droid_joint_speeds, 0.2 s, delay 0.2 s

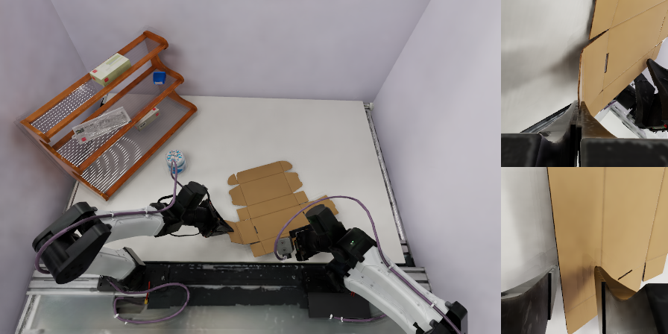R joints 40 30 20 -50 -10 -69, 123 -208 44, 27 44 -86, 87 27 41, 37. L joints -44 77 24 6 21 -81, 147 26 48, 19 -71 -68, 40 -58 71, 1. Camera -184 1 969, 52 -4 -85, 0 -100 5

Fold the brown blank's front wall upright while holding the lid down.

[-0.05, 0.18, 0.14, -0.06, -0.04, -0.02, 0.76, 0.00, 0.00, 0.00, 0.00, 0.00, 0.00, 1.00]
